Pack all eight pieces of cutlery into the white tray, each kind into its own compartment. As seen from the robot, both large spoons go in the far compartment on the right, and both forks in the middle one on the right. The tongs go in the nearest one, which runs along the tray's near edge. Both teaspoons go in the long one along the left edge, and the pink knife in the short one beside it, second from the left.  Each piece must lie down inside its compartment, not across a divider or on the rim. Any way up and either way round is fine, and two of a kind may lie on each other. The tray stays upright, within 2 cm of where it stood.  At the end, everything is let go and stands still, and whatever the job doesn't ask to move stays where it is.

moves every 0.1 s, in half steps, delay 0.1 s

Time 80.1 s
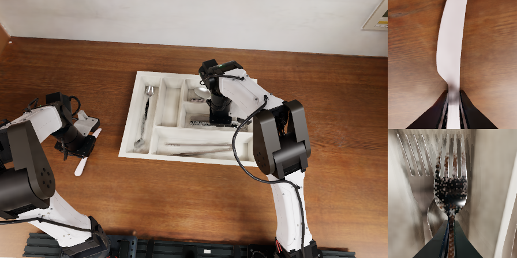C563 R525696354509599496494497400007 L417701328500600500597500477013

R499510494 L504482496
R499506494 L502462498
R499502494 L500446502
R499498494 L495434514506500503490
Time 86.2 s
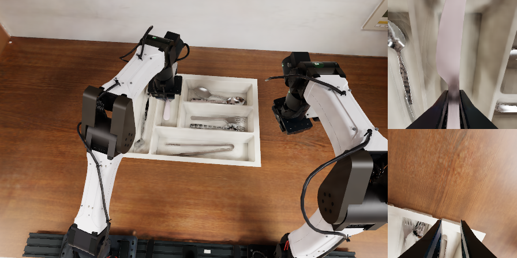C563 R569668337513599502526499403021 L481689373502600503600498495013

R517508492 L500556482488502505490
R517510492 L498562480489502507490
R519508490 L498566480489502507490
R517508492 L498566478487502507490
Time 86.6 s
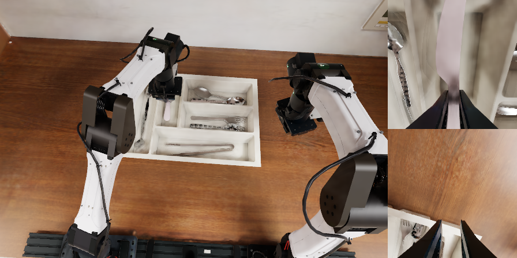C563 R571668336513599503528499404021 L482690373502600504600498495013

R513508493 L498560478487502507490
R510510495 L498558478487502507490
R510510495 L498558478487502507490
R508510495 L498558478486502505490
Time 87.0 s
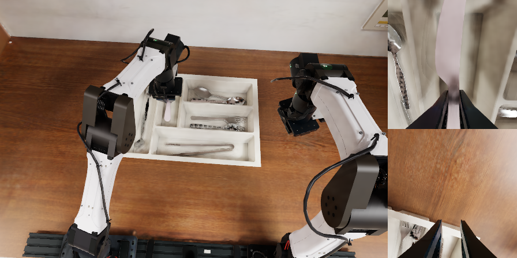C563 R572668336513599503528499404021 L482691373502600504600498496013

R508510495 L498558478486502505490
R506508495 L498556478486504505490
R504506498 L496546478486502505490
R502504500 L496532480490502505490
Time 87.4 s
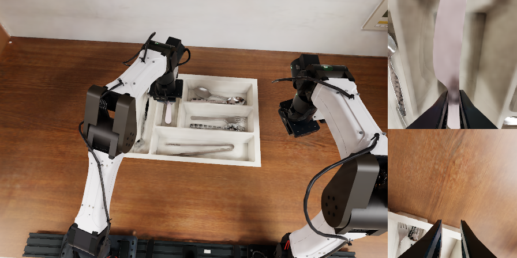C563 R572668336513599502528498404021 L482695373501600503600499495013

L497514488
L497506492
L499502494
L500502496
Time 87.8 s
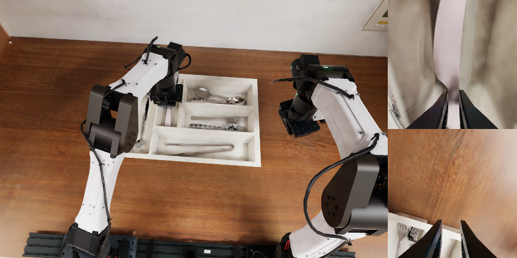C563 R572669336513599502528498404021 L482698371500600499600500495013

hold
hold
L500500498498502500514
L500500498498502500511
L500498500500502500508
